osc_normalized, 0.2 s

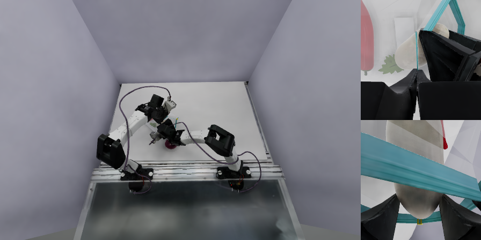R 322 105 88, 75 36 -55, 46 32 83, 51. L 315 143 148, 41 -29 -87, -71 -70 -10, 1. Camera -152 13 951, 50 1 -87, -1 -100 -2

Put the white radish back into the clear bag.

[0.010, -0.010, 0.003, 0.000, 0.000, 0.000, 0.15, 0.000, 0.000, 0.000, 0.000, 0.000, 0.000, 1.00]
